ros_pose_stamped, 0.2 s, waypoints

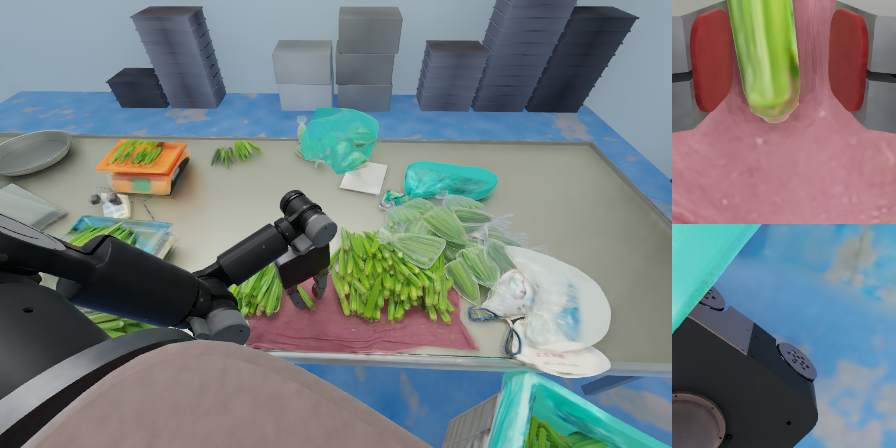R 143 -562 67, 0 0 -100, -79 -61 0, 106. L 397 340 23, -1 0 -100, 88 -48 0, 43. Base. Head 30 48. Camera 66 41 862, 57 34 -74, 51 -86 -1
right_pose: {position: {x: 0.1434, y: -0.5622, z: 0.0665}, orientation: {x: -0.897, y: 0.442, z: -0.001, w: 0.002}}
right_gripper: {position: 0.1060}
left_pose: {position: {x: 0.3965, y: 0.3402, z: 0.0232}, orientation: {x: -0.859, y: -0.512, z: 0.003, w: 0.001}}
left_gripper: {position: 0.0432}
base: {forward: 0.0000, left: 0.0000, turn_left: 0.000}
head: {pan: 0.526, tilt: 0.839}

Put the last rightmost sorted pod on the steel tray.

right_pose: {position: {x: 0.1434, y: -0.5624, z: 0.0666}, orientation: {x: -0.897, y: 0.442, z: 0.000, w: 0.001}}
right_gripper: {position: 0.1058}
left_pose: {position: {x: 0.3981, y: 0.3395, z: 0.0264}, orientation: {x: -0.859, y: -0.512, z: 0.001, w: -0.003}}
left_gripper: {position: 0.0508}
base: {forward: 0.0000, left: -0.0001, turn_left: 0.000}
